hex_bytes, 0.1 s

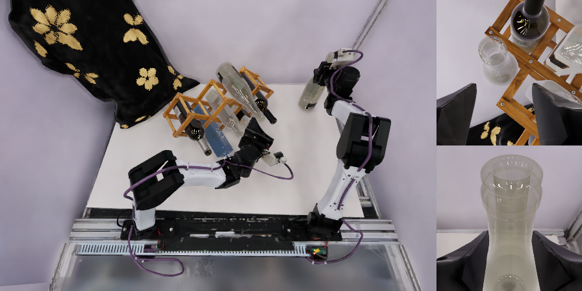R 429 641 732, 0 4 100, 100 2 0, 49. L 105 645 447, 43 10 90, -17 98 -2, 60. Camera 854, -3 87 49, 100 3 0

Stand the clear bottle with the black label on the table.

800800800800800800EC98008008008008008004BB
